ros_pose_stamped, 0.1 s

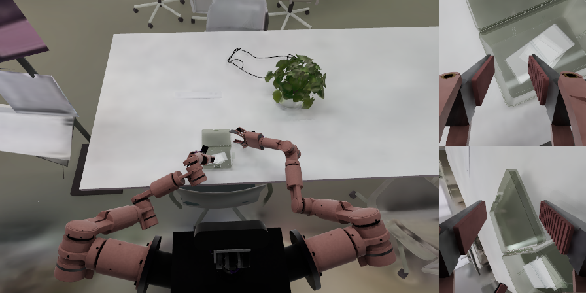R 615 -84 65, 53 64 -55, -43 -36 -83, 57. L 496 63 79, 50 -16 -85, -39 -92 -6, 37. Camera -112 32 1236, 49 -3 -87, -5 -100 1
right_pose: {position: {x: 0.6147, y: -0.0841, z: 0.0650}, orientation: {x: -0.812, y: 0.339, z: -0.138, w: 0.454}}
right_gripper: {position: 0.0569}
left_pose: {position: {x: 0.4959, y: 0.0635, z: 0.0787}, orientation: {x: 0.941, y: -0.198, z: 0.273, w: 0.028}}
left_gripper: {position: 0.0374}

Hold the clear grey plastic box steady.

right_gripper: {position: 0.0571}
left_pose: {position: {x: 0.4858, y: 0.0773, z: 0.0780}, orientation: {x: 0.946, y: -0.076, z: 0.315, w: 0.006}}
left_gripper: {position: 0.0298}
